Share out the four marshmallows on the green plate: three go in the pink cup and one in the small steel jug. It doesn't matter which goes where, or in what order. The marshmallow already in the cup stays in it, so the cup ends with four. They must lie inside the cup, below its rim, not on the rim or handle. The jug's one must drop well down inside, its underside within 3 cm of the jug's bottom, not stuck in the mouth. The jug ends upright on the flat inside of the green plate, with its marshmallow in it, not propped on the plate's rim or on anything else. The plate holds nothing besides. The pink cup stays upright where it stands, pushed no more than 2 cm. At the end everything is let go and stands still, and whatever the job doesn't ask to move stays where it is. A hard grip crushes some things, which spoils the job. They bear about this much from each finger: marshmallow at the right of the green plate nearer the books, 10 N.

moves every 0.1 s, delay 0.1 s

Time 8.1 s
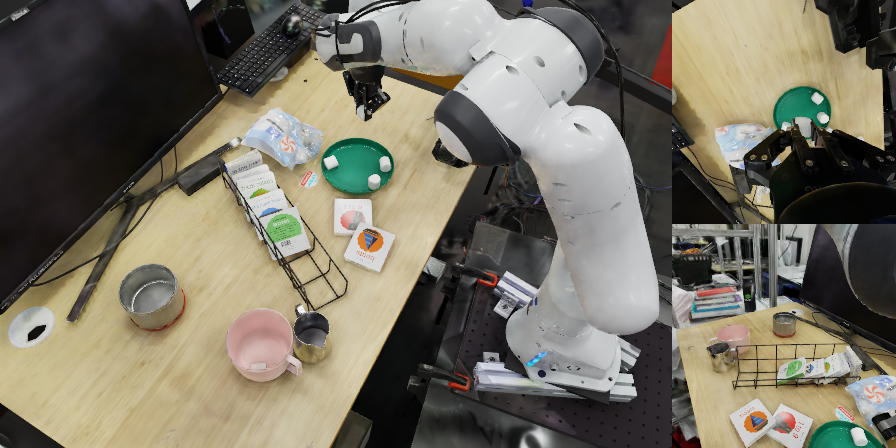C555 R520724485500600500563500422022e556613380

hold
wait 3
R496500497e500500498
R485501488e499499494
R470502473e499497488
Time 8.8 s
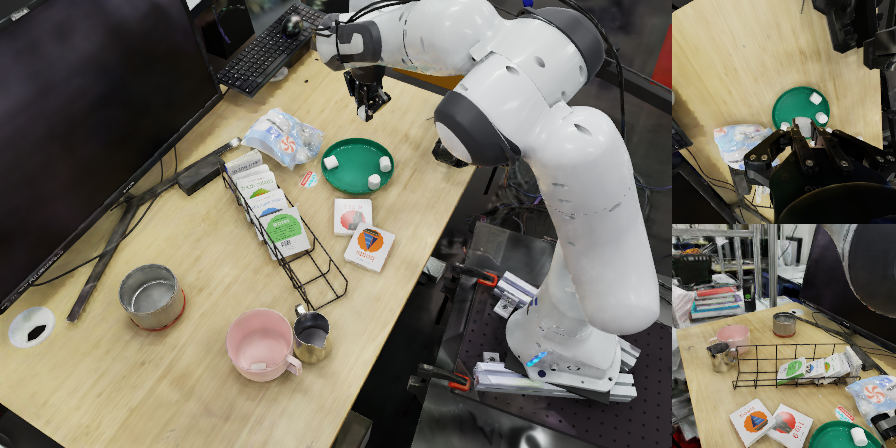C555 R519723485500600499563500422022e556613379

R453503455500501499500e500495481
R438503436e502492475
R427503418e505489470
R423502402500501501500e509487467
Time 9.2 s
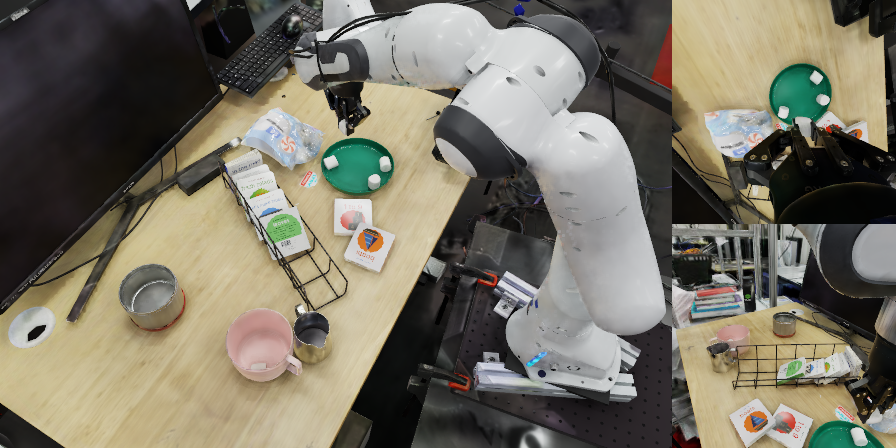C555 R503725468503600499562497422022e555612373

R424501389e513485465
R429500378e517484465
R437499369e521483467
R447498363e524483469
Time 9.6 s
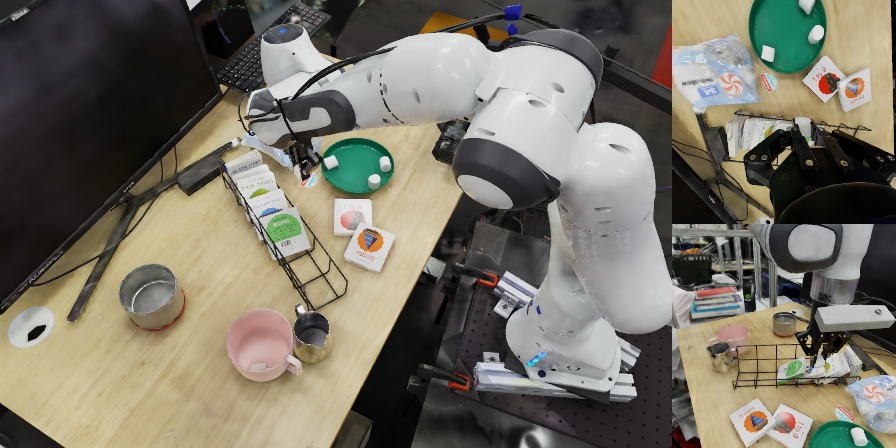C555 R478726432504600499562496422022e556609361

R458496361500501503500e526483472
R469495364500500503500e528484476
R480494371500500504500e528485480
R490494381500500504500e527486484
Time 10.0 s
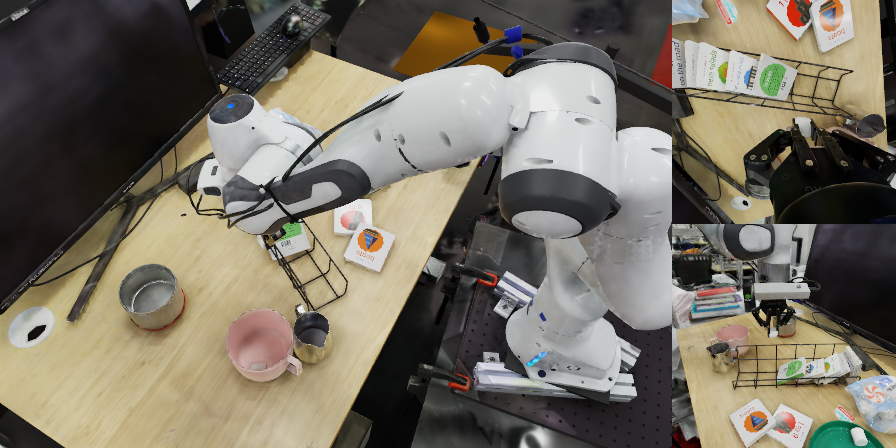C555 R466726393505600500562497422022e561606352

R498493395500500504500e526487488
R504494412500500504500e523489493
R506494433500500504500e520490497
R505495457499500504500e515492501
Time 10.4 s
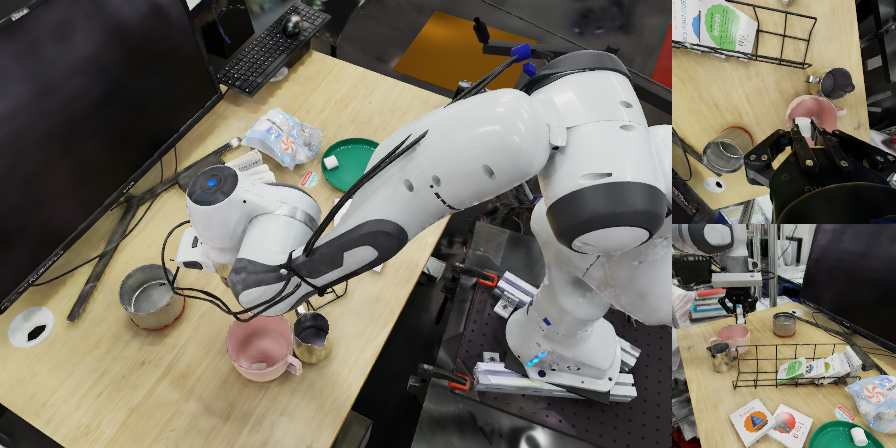C555 R464725360503600501563499422022e566604346

R503496479499500504500e511494503
R502497494499501503500
hold
hold
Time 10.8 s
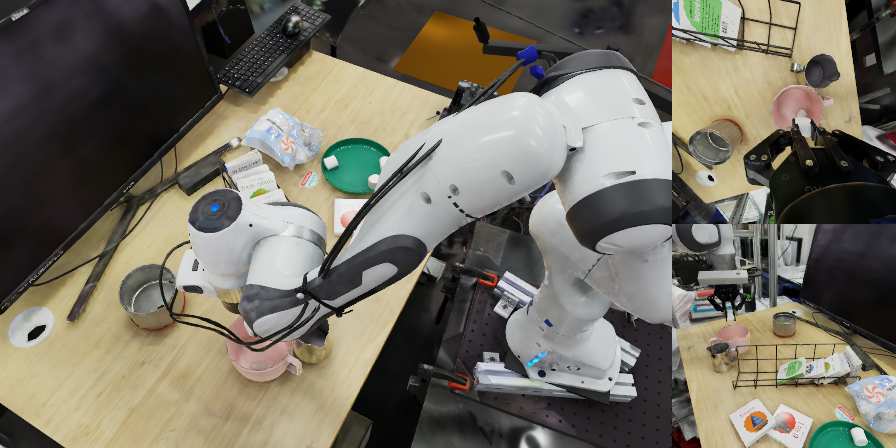C555 R465724352502600501563499422022e569603345

hold
hold
hold
hold
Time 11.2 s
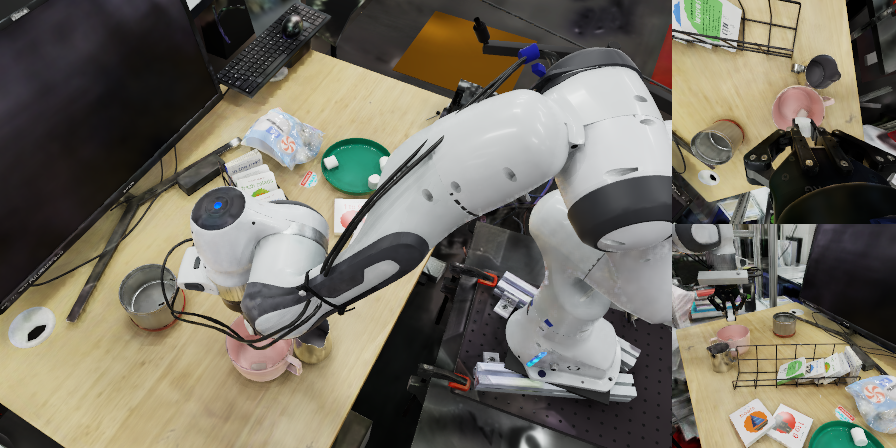C555 R465724352501600501563500422022e569602345

hold
hold
hold
hold
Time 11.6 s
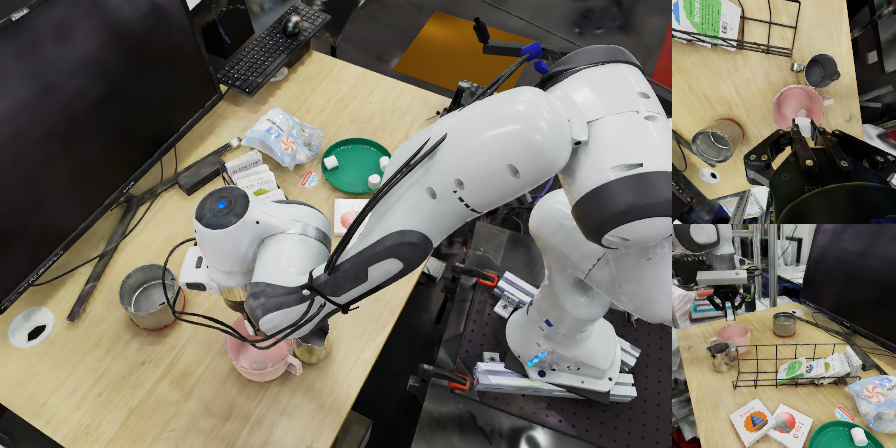C555 R465723352500600500563500422022e570602346

hold
R498514502500500501500
R498528504500500502500
R501541505
R503550505
R501554505
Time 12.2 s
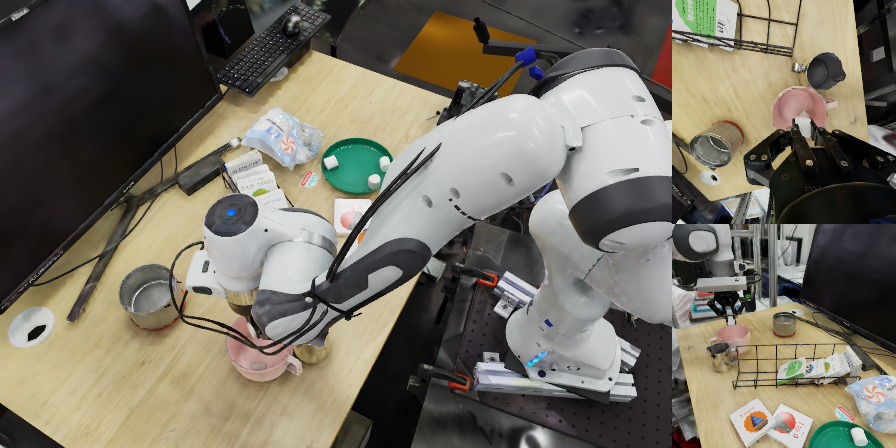C555 R466729353498600501562502421022e569603345

R499554506
R496548505
R495543504
R494534503
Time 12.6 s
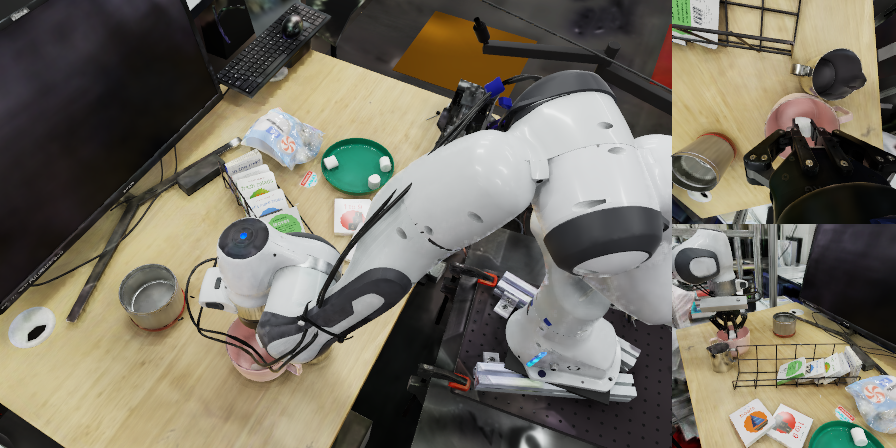C555 R467744353498600501561502421022e562608340

R494526502
R493518502
R492512501
R492507501499498500511
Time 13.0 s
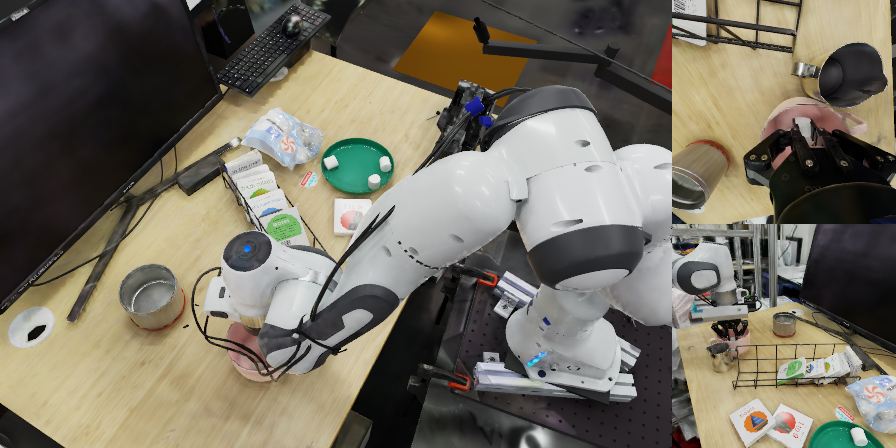C555 R468750354498600502561502421022e559610339

R492505501499498500511
R493505501499498500509
R493504501
R497498500498499498500
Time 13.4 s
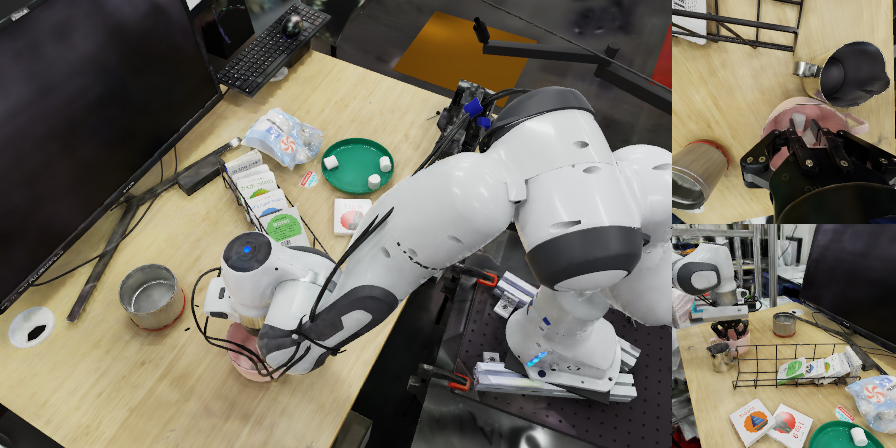C555 R468750354498600502562503422034e559610339

R502492499498499497500
R504473499498499496500
R506454499498499496500
R505434500498499496500
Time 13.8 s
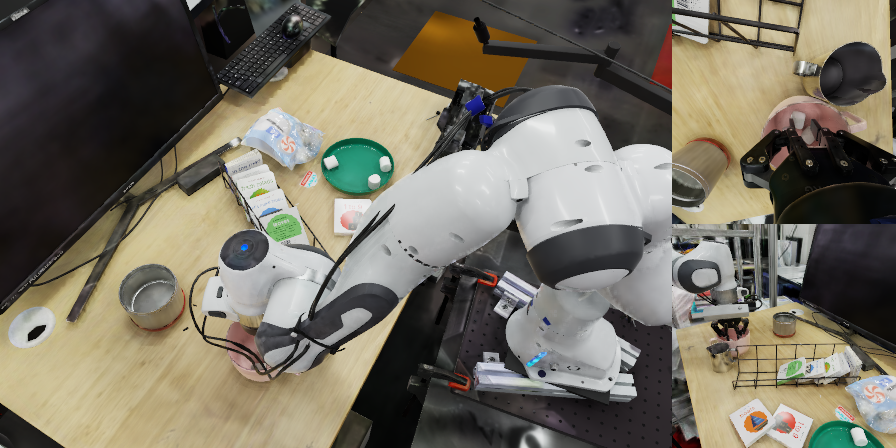C555 R467746354500600502563502423034e562608340

R506422498498500497500
R504442498498501499500
R502466499
R504488500
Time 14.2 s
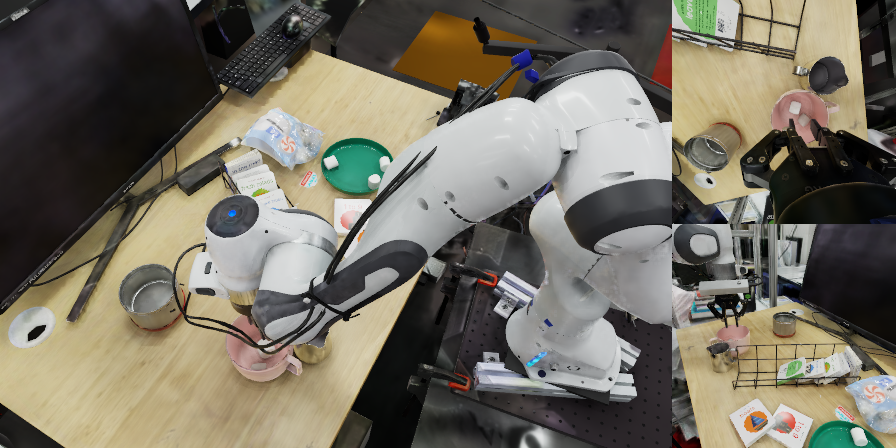C555 R466726353498600499564501423034e569603345

R505501501
R506504501
R505504501
R505503502
R504503502
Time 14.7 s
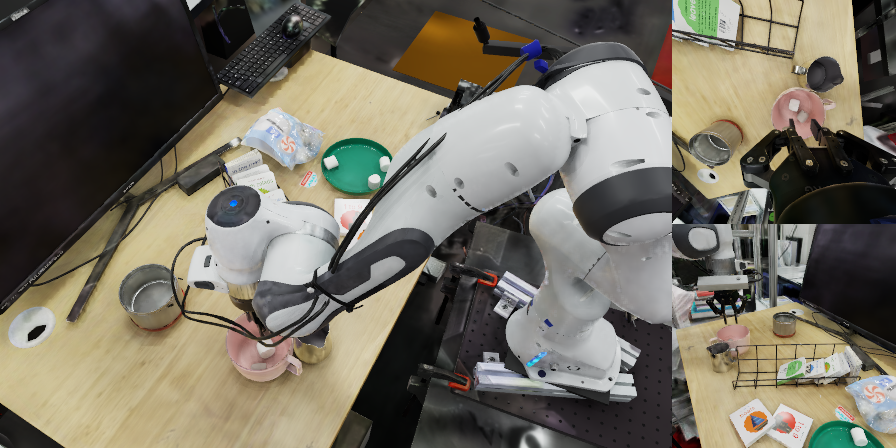C555 R467726353499600499564500423034e571602347

R503502502
R501501501
hold
R498499501
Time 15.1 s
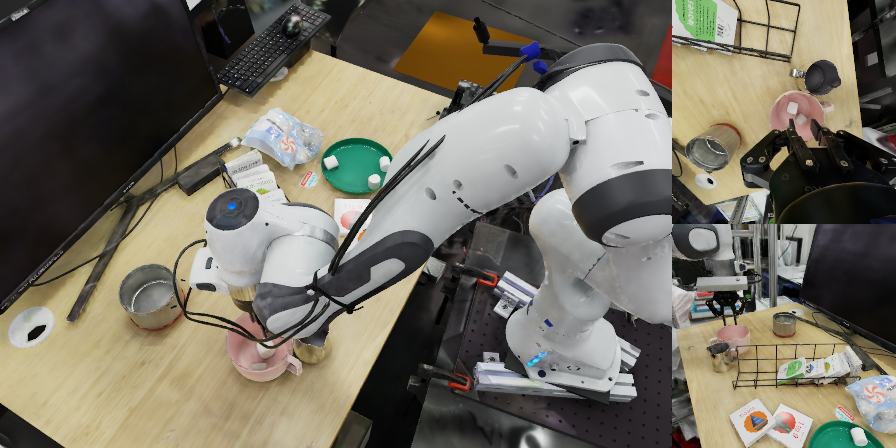C555 R468727353501600500563499422034e570602346

R498499501
R498499501
hold
hold
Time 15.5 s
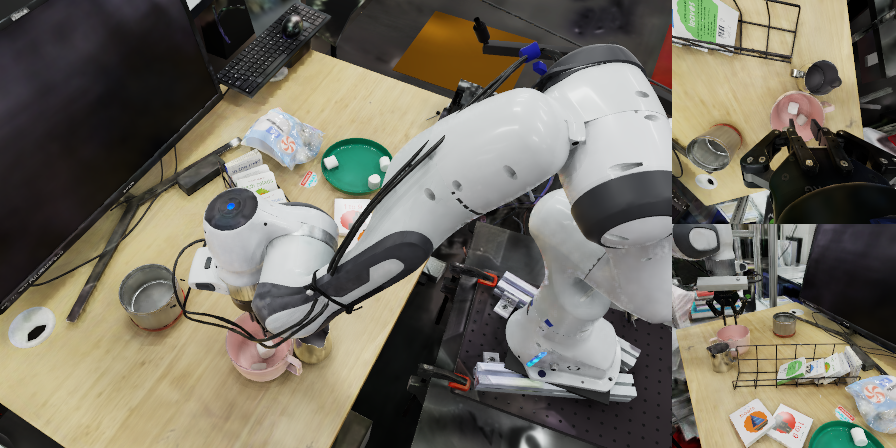C555 R468727354501600500563499422034e570602346

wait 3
R499500505500500501500e500500502
R495499521500502501500e497501504
R491499546500504501500e492503508
R488499576500506501500e485505514
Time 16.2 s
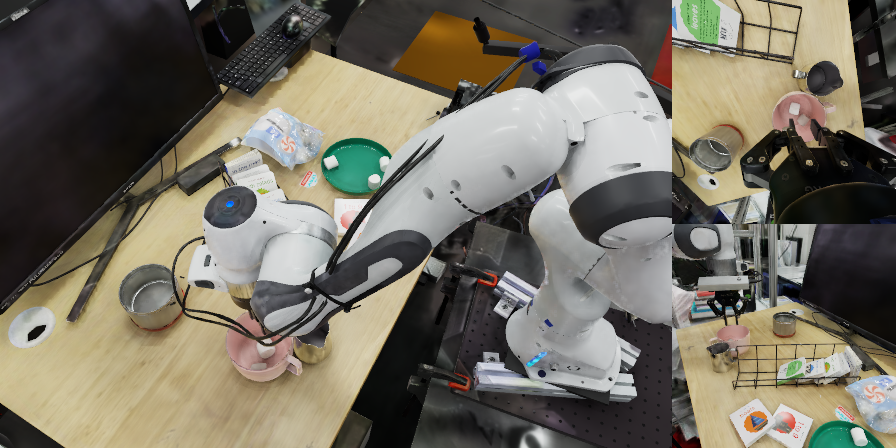C555 R467726358500600501561500421034e569602347

R489500604500506501500e480508520
R495500625499507500500e476510527
R504501638499508500500e474512532
R514502644498509500500e474514538
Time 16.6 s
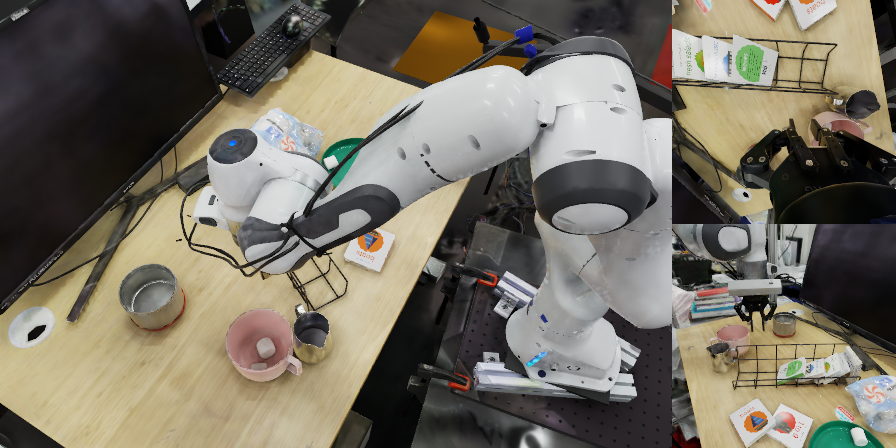C555 R466726389501600503554502416034e565604353

R525503646497509501500e475516543
R536505643497508501500e478517547
R545506636497508501500e482518549
R551507624497507502500e486518550
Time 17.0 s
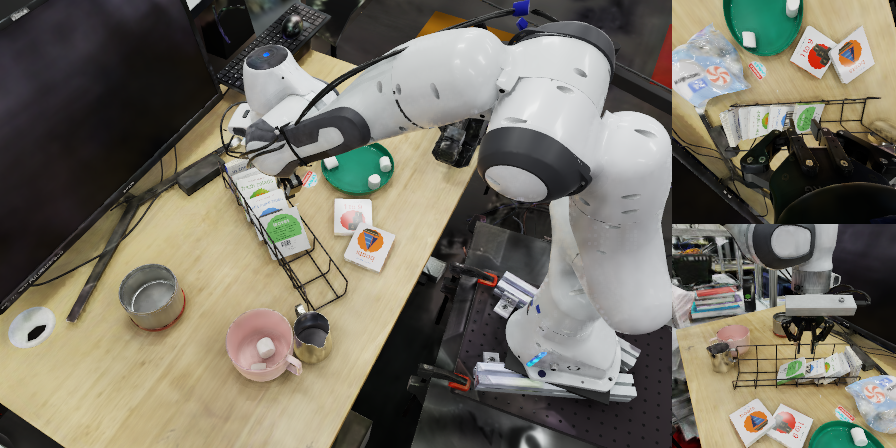C555 R480725442502600503542502409034e559608367

R552507608497506503500e491517547
R548507589497505503500e495515543
R538507567497503503500e497513535
R522505542497501503500e498510525
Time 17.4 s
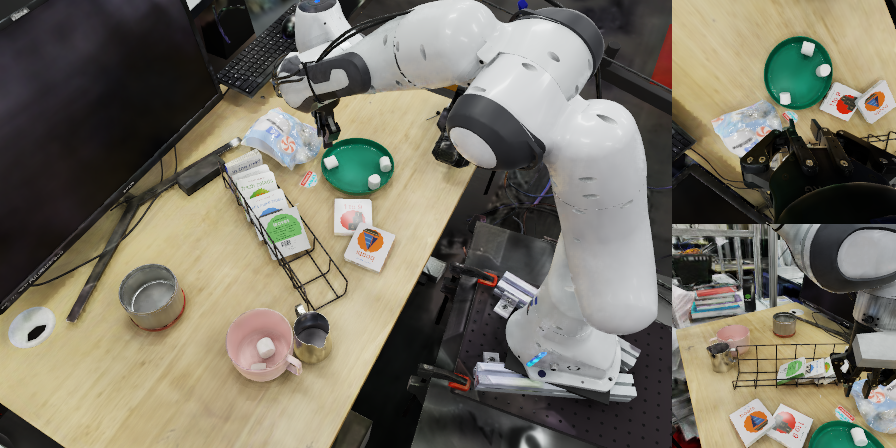C555 R501727473503600502534501406034e558612379

R506504520497499503500e498507515
R494503506498498504500
R490503500498498504500
R491502499498498504500
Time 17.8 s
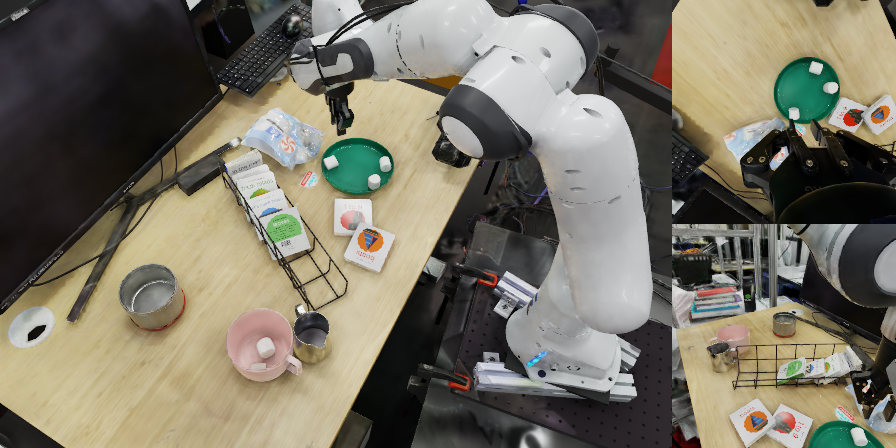C555 R504727478503600501534500406034e557613383

R493502501498498504500
R495501501498499504500
R497501502499499503500
R498501502
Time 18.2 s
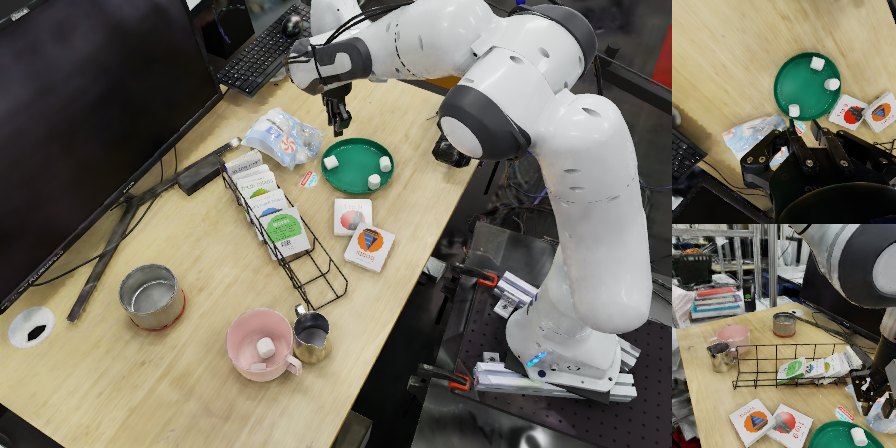C555 R502728478501600500534500406034e557614384

hold
hold
hold
hold
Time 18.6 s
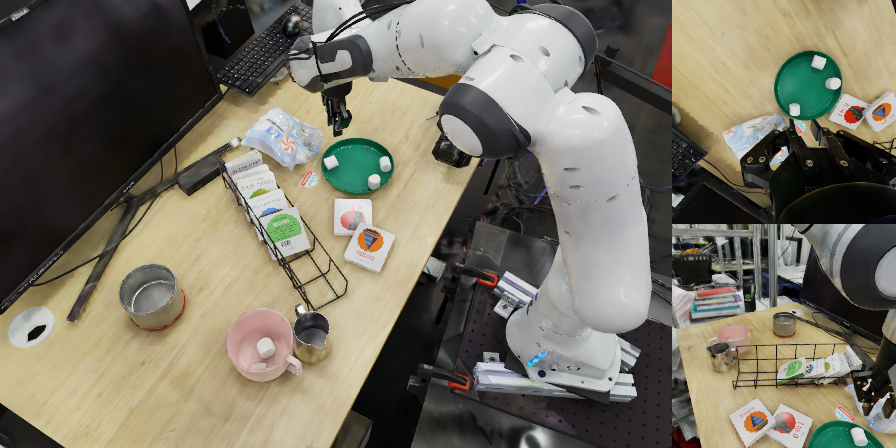C555 R502728478500600500535500406034e557614384

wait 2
R499509503501500501506
R497519506502500501506
R498529505502500501506
R500535503
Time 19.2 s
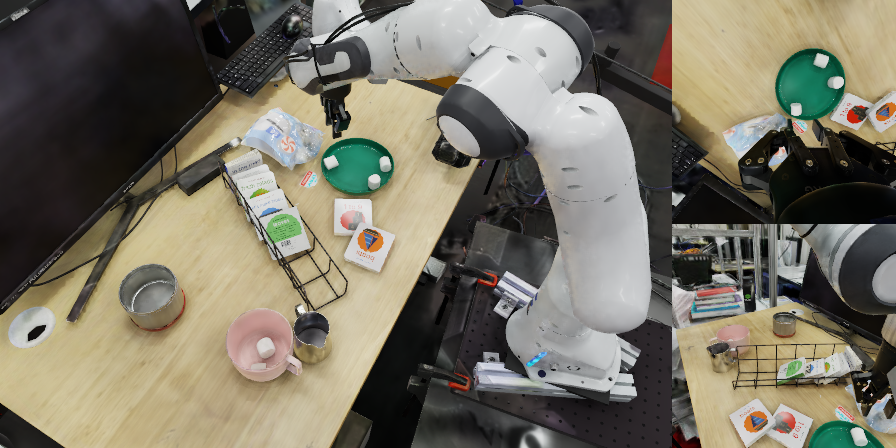C555 R501730479499600500535501406040e556615385

R501537501
R502536500
R502532500
R502528500
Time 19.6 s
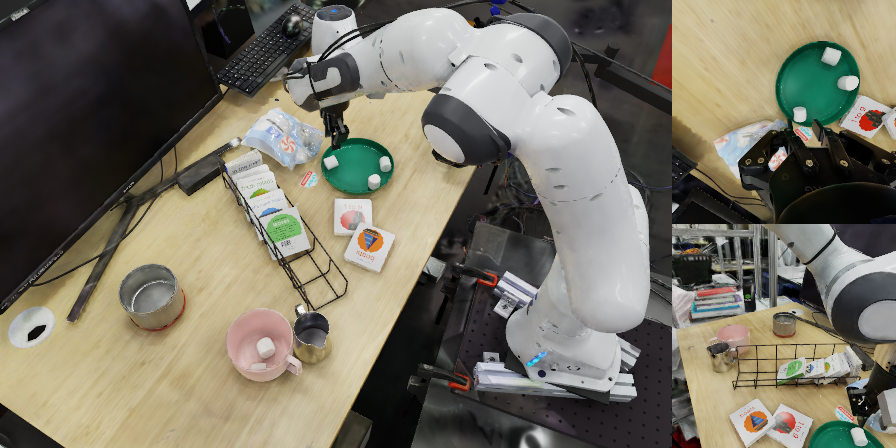C555 R501741480499600501535501406040e552619387

R502525500
R501523500
R501523500
R501524500
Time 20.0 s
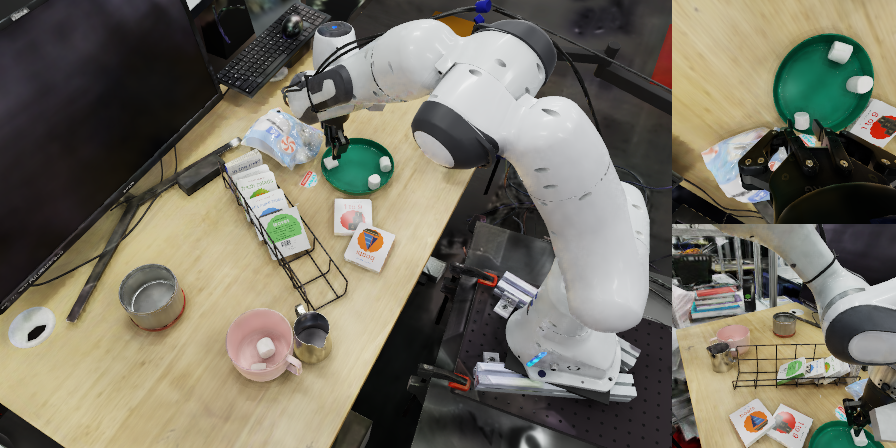C555 R501750480499600501535501406040e549624389

R502524497
R503523494
R502515495501500500482
R502508496501500500482
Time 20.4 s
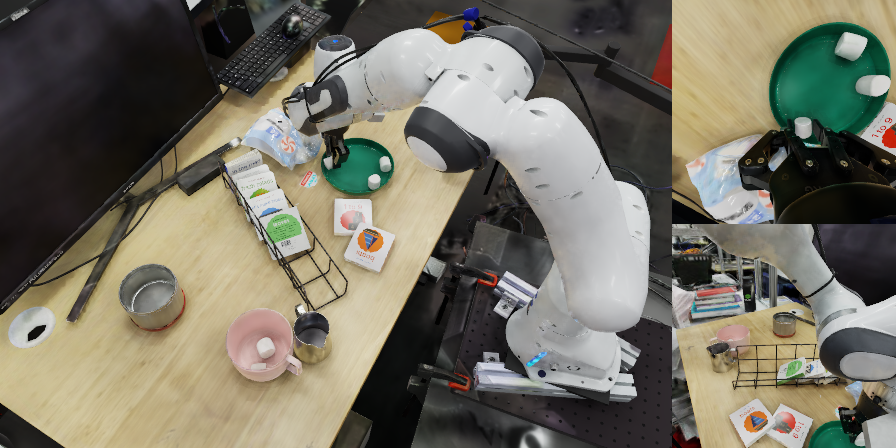C555 R501758479500600501535501406038e547626390

R502501497501500500484
R502498498501500501495
R502498498
R502498498
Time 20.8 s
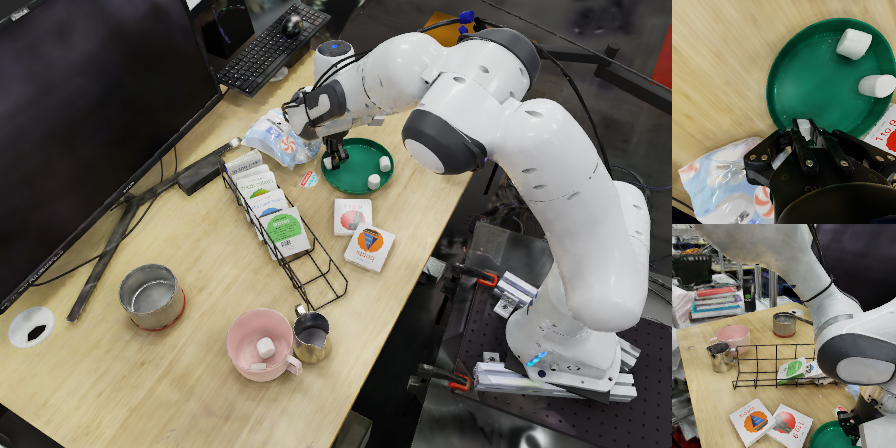C555 R501759479500600501535501406022e547627390

R502498497
R502498496
R501497496
R501497496
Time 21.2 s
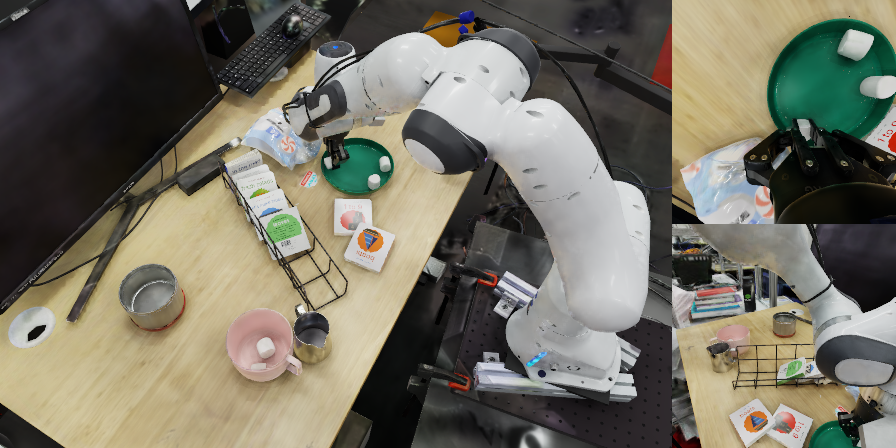C555 R502759479499600502535502406022e547627390

R501497497
R507488495
R513480494499500499500
R516461491497500498500
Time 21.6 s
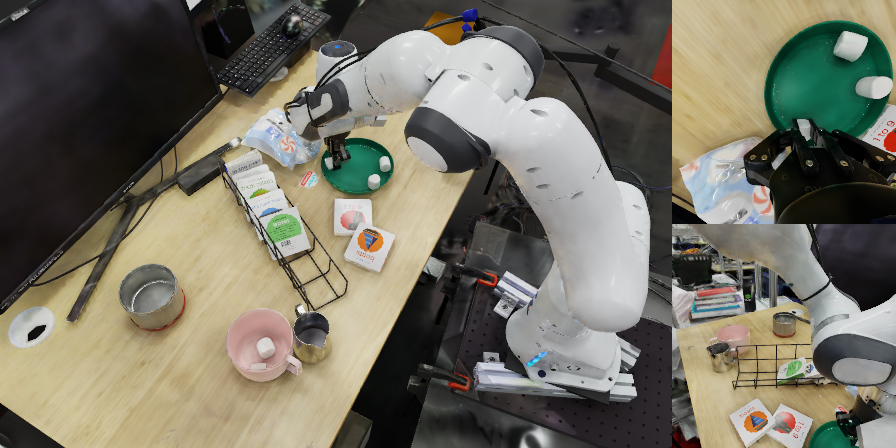C555 R503757477499600501535502406022e549624389

R517446489496500497500
R514431490496500497500
R511423492497500497500
R508444496499501498500
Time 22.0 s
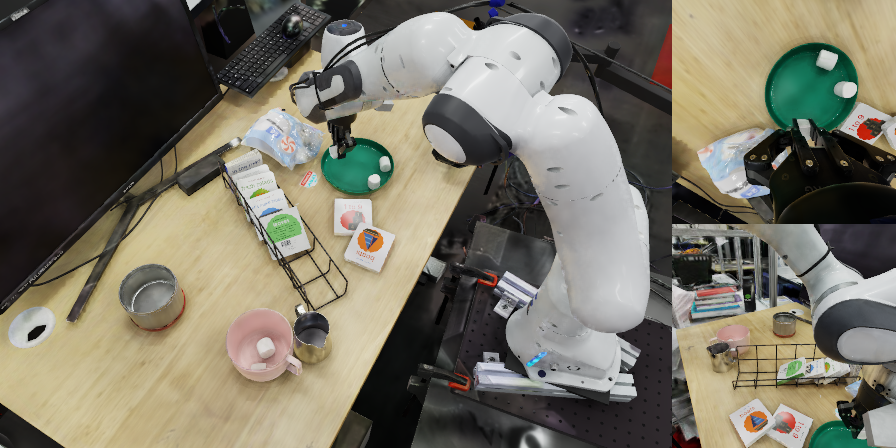C555 R505743476498600499536500407022e554618386

R506469499501502498500
R506491500501503497500
R507503500501503495500
R506504502501503495500
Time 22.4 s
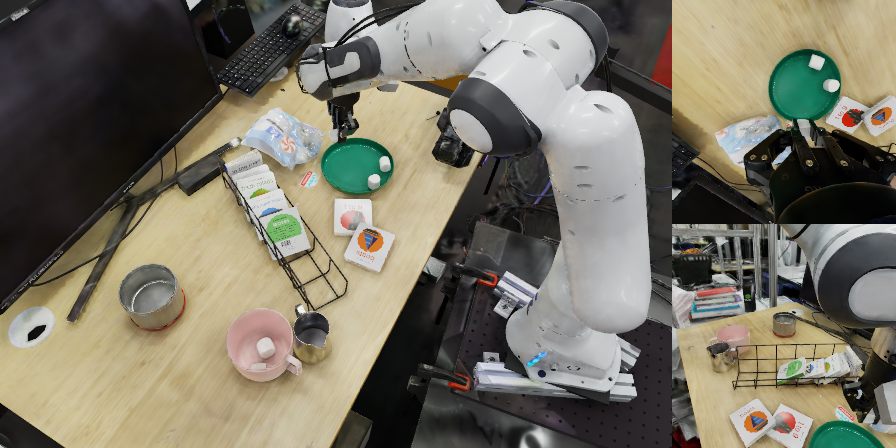C555 R505732475496600499537501407022e560612383

R505502504501503495500
R505501506502503495500
R505501506502503495500
R503501506501502496500
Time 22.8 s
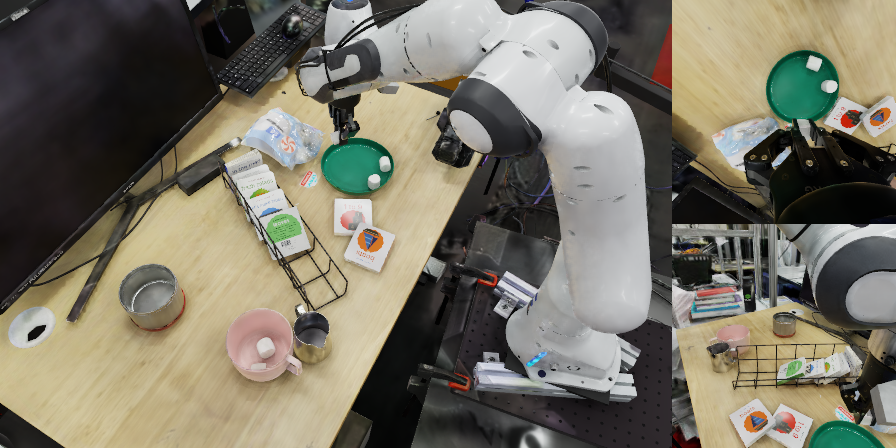C555 R506732475498600499536500407022e559612383

R501501505501501497500
R500501504
R499500503
R499500502
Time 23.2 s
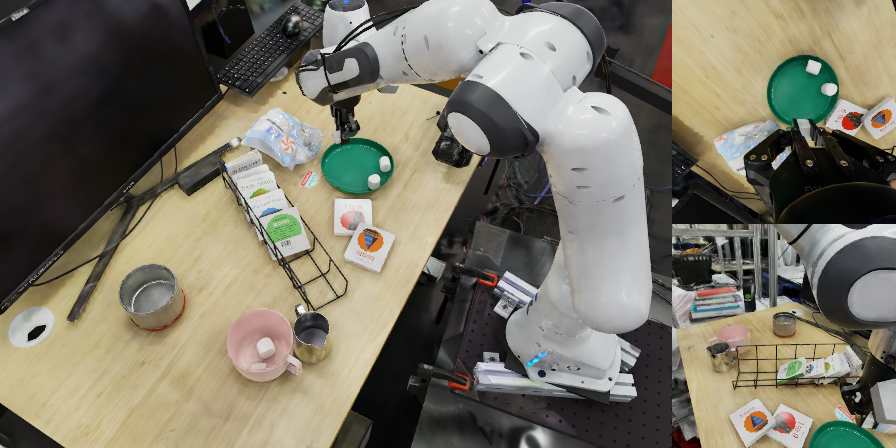C555 R507733476500600500535501406022e559612383

hold
hold
hold
hold
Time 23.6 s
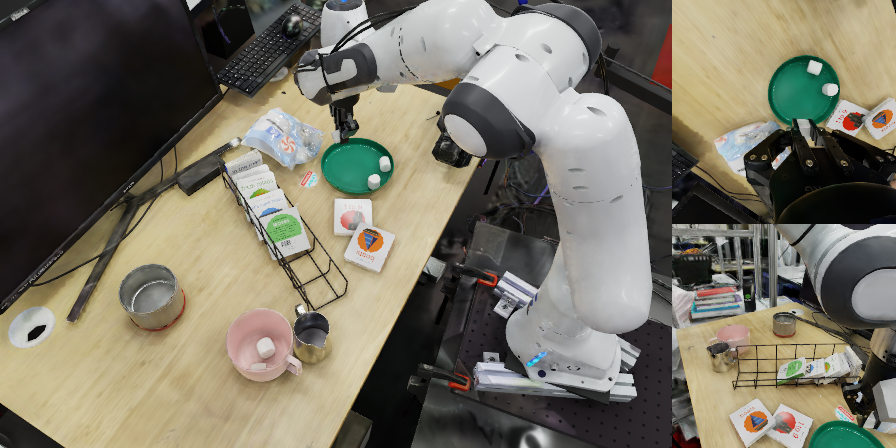C555 R506733476501600500535500406022e558613383

hold
R497494490
R495488481
R491482469
R488477458
R488477451
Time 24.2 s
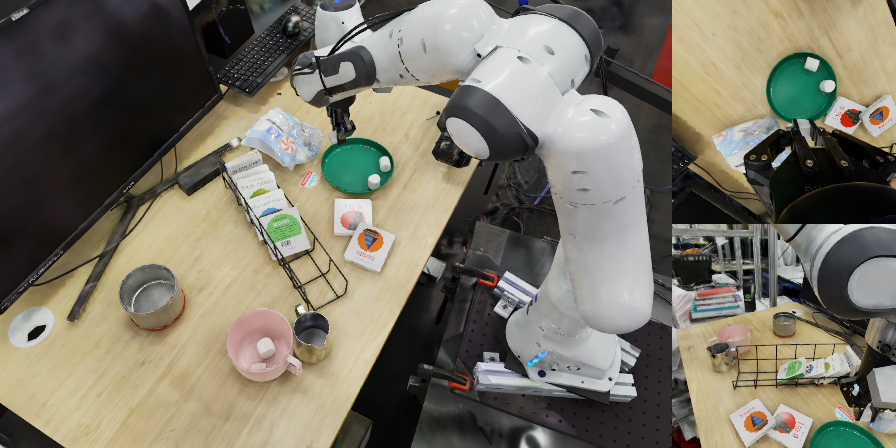C555 R504730473502600501535500406022e559611381

R489480448499501503500
R489485448499501504500
R488490450500500504500
R489494450500500504500
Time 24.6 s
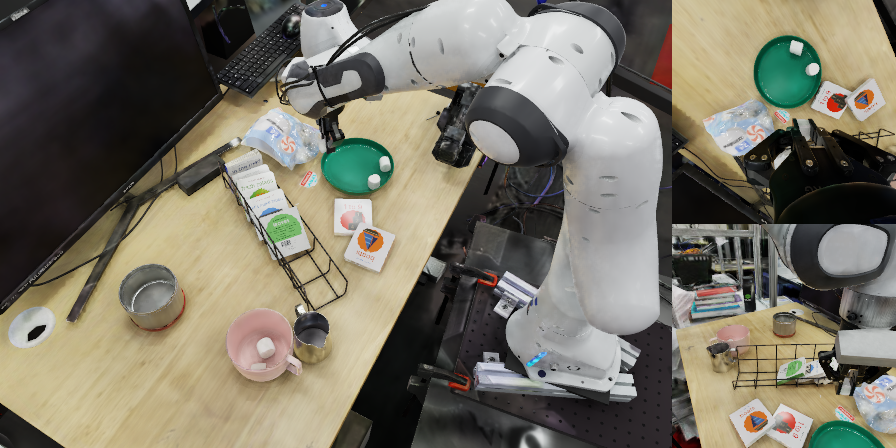C555 R498725460502600501535500406022e563607375

R489497449501500504500
R489498448501500503500
R489499447500500503500
R488499447500500504500
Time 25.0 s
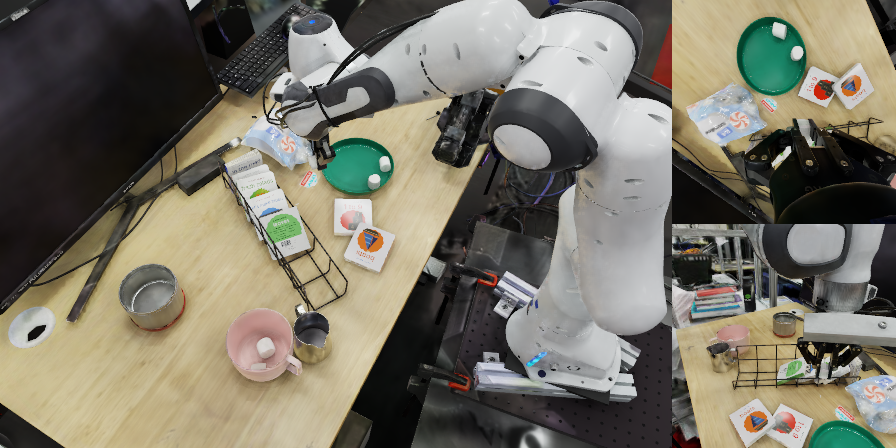C555 R492724445502600501535501406022e567604370

R487499448500500504500
R488499447500500504500
R487498447500500504500
R487498447499500504500
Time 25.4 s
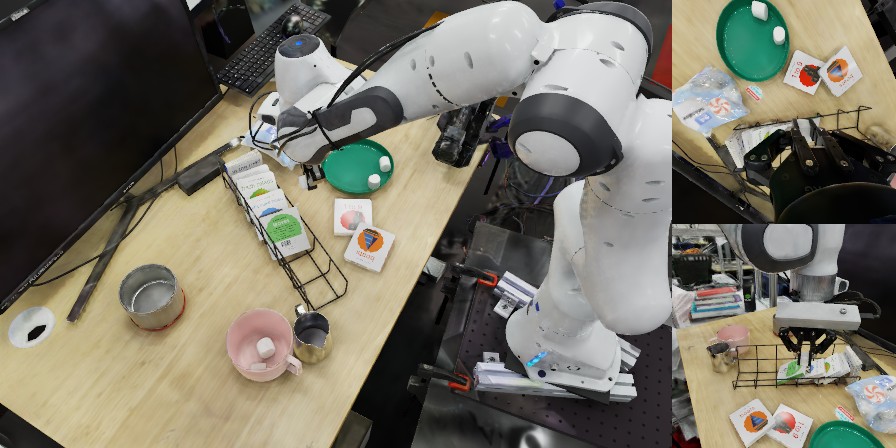C555 R488724433502600502534501406022e569602367

R487498447499499504500
R488499448499499504500
R488499448500499504500
R488499448500500504500
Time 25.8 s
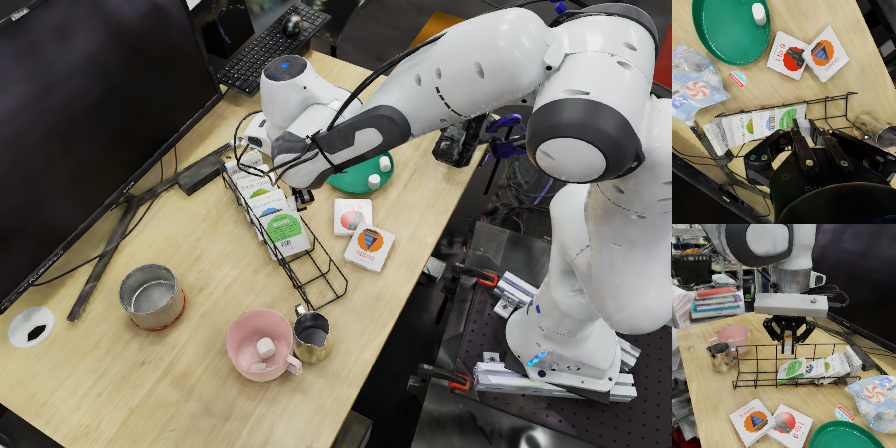C555 R482724419501600501535501406022e571601365

R488499448500500504500
R488499448499500504500
R489499449499499503500
R489499449499499503500
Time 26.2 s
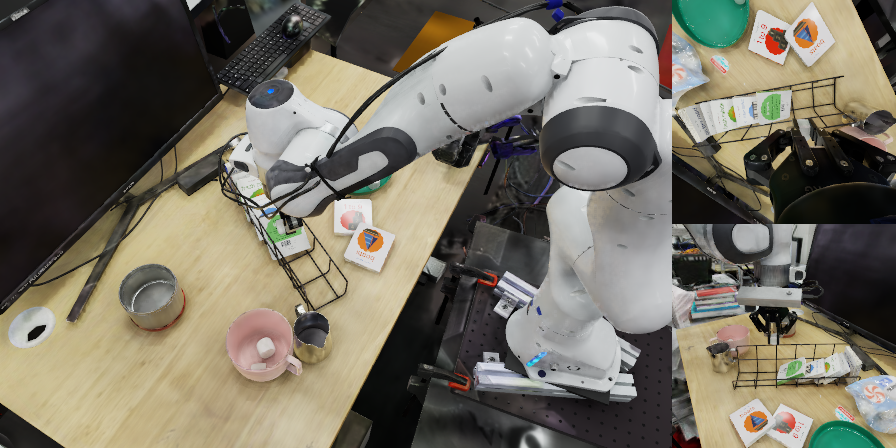C555 R476724402501600501534501406022e572600361

R489499449
R489499449
R489498450
R488498451499500502500
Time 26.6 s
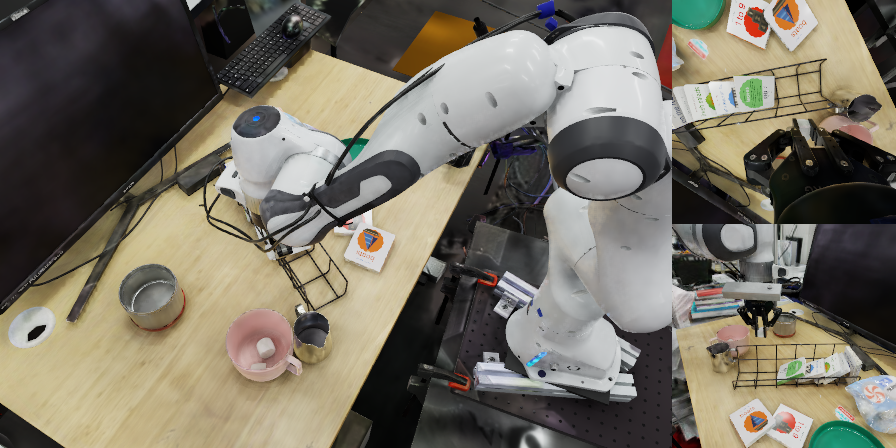C555 R473725390501600501535500406022e572600359

R488498451
R487498451
R487499451500500500500
R488501452
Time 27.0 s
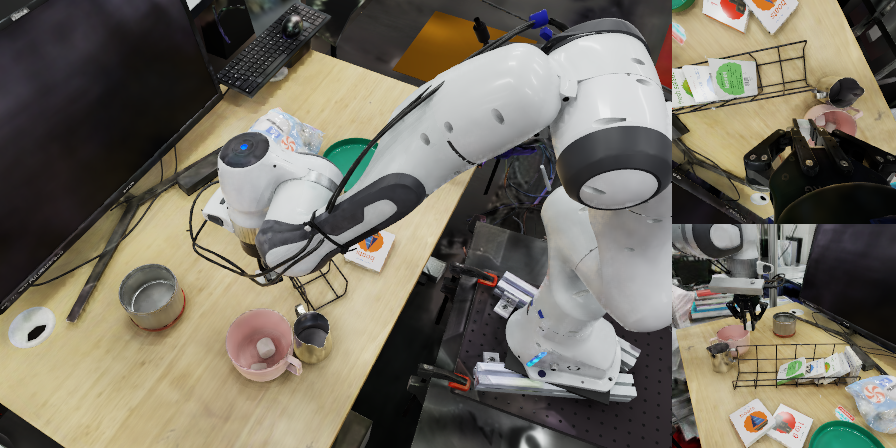C555 R469724375500600500535500406022e571601356

R488502452500500498500
R487505453
R485507454
R481517459500500501500
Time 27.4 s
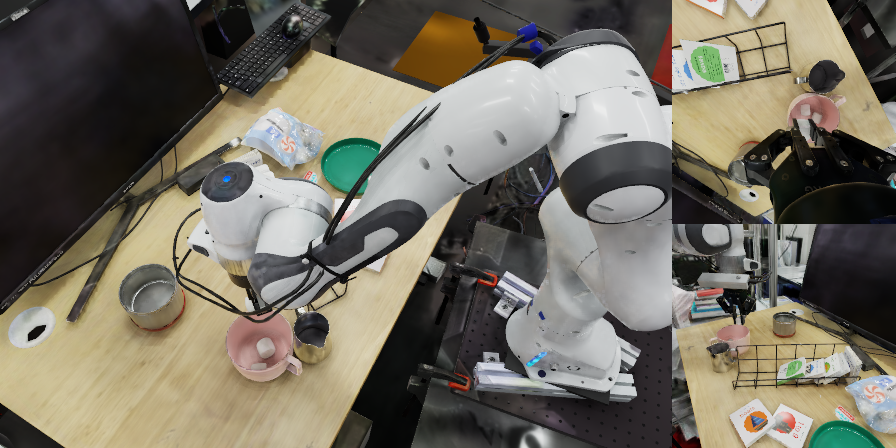C555 R465724361501600500535500406022e569602352

R477525463500500504500
R481523475499500504500
R486532484499500503500
R491538490498500503500
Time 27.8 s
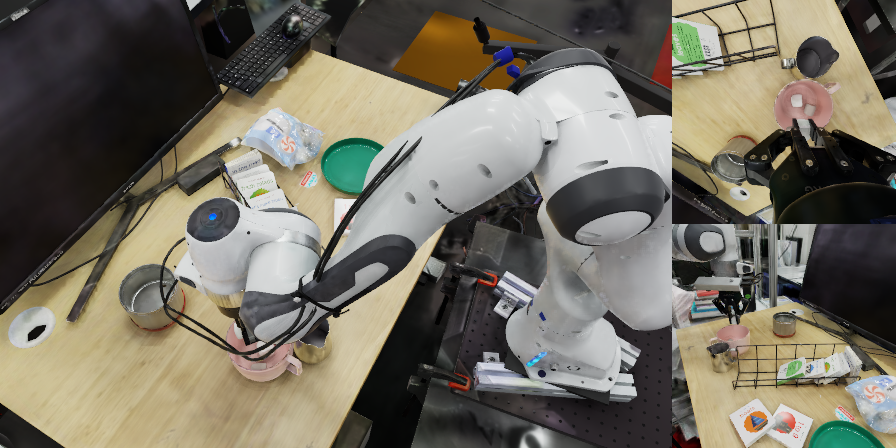C555 R461731352500600502535502406022e563605348

R493538493498500502500
R494537494498500502500
R495534495498499502500
R495531495497498503500
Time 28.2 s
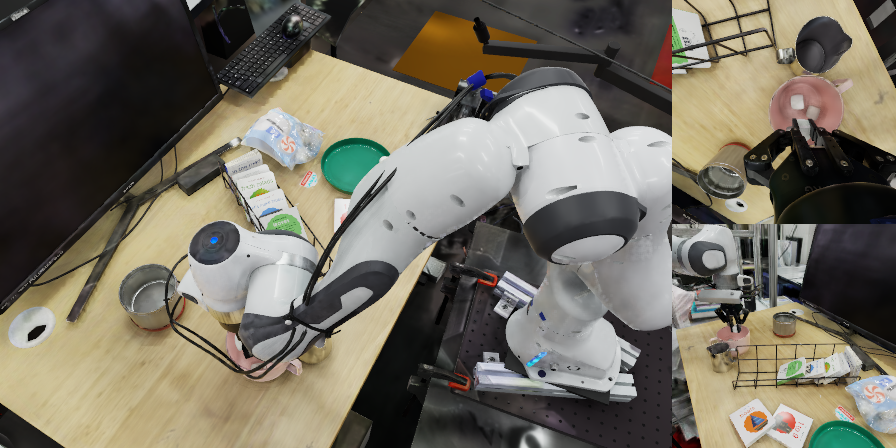C555 R460742351500600503533503406022e558609345

R495525496497498503500
R495521496497498503500
R495513496497498502500
R495508496497498502500
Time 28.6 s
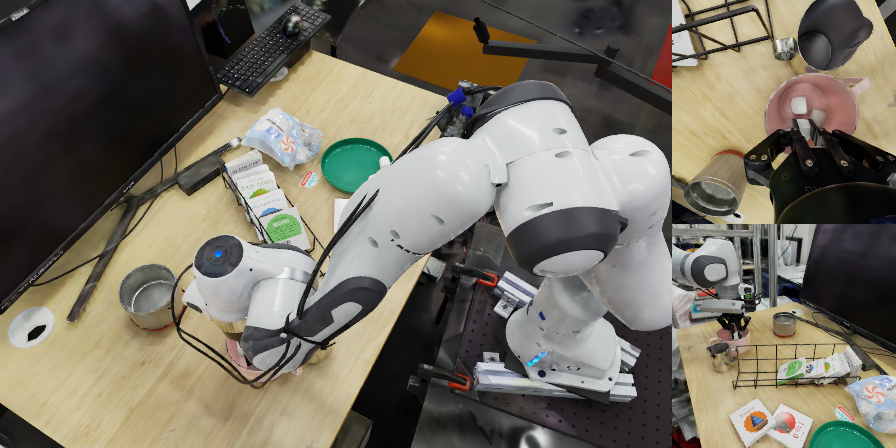C555 R460748351500600503533503406022e555612344

R495503495497498503512
R496501495497498503512
R497500495497498502510
R497500495497498502500
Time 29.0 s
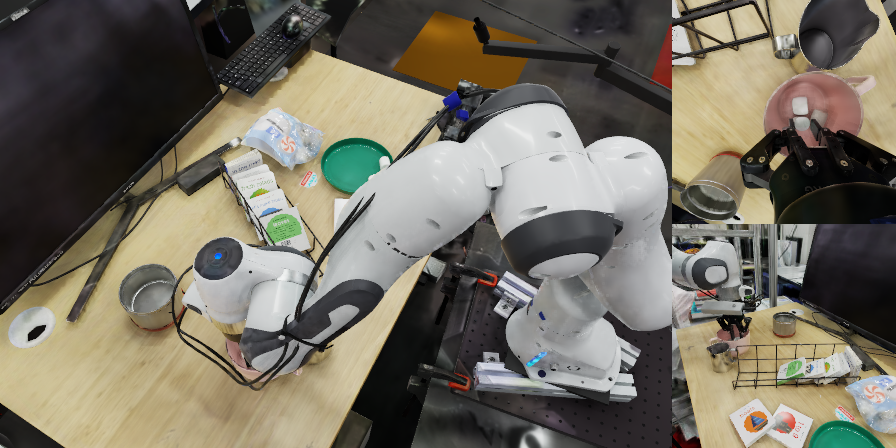C555 R460749351500600503533503406035e554613343

R502493495497498500500
R506488494497498499500
R508468495497498498500
R509450495497498498500
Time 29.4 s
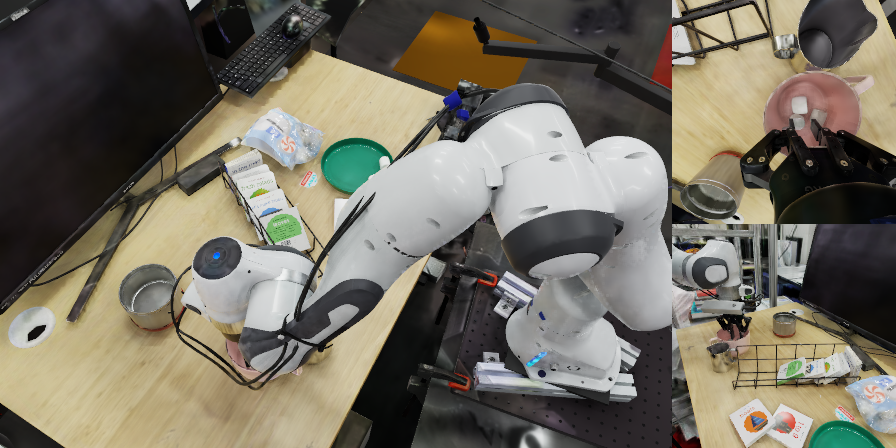C555 R460748351501600502533502406035e555612344

R507434496497498499500
R507427497
R505447496498499502500
R503471496499499503500
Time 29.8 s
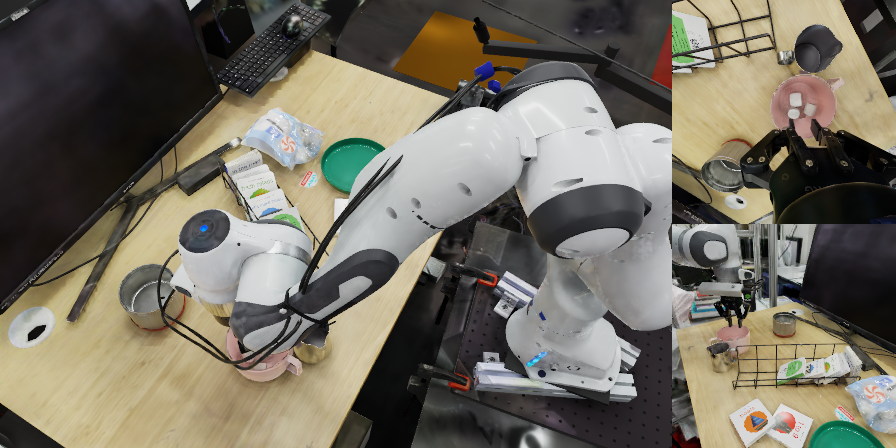C555 R459729351502600500534500406035e561607347

R504491496
R506502496
R507504497
R506503497
